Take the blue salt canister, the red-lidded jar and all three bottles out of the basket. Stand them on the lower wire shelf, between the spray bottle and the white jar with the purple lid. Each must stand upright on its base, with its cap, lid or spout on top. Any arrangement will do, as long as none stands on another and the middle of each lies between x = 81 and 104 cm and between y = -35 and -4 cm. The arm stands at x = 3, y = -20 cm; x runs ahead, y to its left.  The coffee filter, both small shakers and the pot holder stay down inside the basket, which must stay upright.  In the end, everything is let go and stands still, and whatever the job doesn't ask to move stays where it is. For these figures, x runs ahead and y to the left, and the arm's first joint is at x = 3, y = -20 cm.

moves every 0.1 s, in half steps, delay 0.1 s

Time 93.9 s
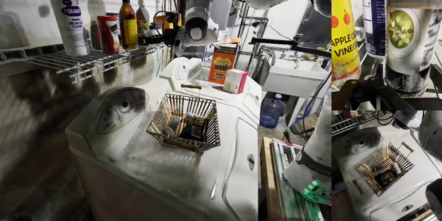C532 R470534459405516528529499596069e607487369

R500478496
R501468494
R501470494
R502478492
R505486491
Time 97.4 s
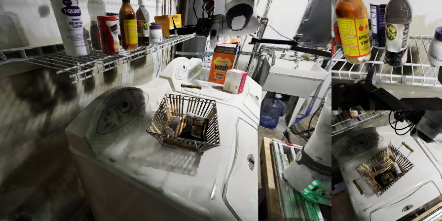C532 R504521448406516529530499595083e639477355

hold
hold
hold
hold
hold
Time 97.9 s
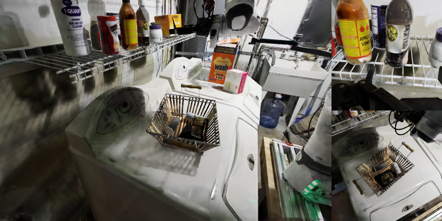C532 R503521448405515529529499596083e639477355

hold
hold
hold
hold
hold
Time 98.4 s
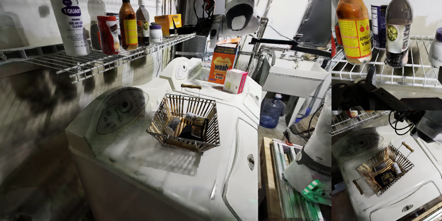C532 R503521448405515529529499596083e639477355

hold
hold
hold
hold
hold
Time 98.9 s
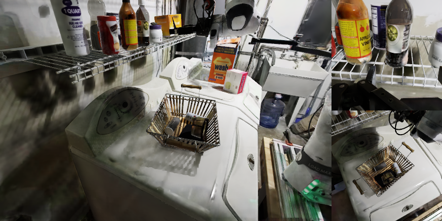C532 R503521448405515529529499596083e639477355

done
